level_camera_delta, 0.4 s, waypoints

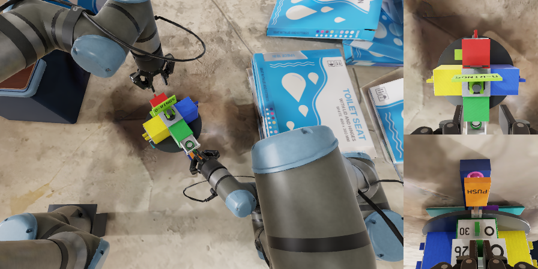R -12 792 196, -44 64 62, -82 -1 -58, 9. L -133 565 366, 0 100 0, 81 0 58, 43. Camera 945, 1 94 33, 100 -1 0

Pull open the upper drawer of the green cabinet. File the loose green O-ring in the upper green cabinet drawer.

R499500501500500500491 L484477522500500500501
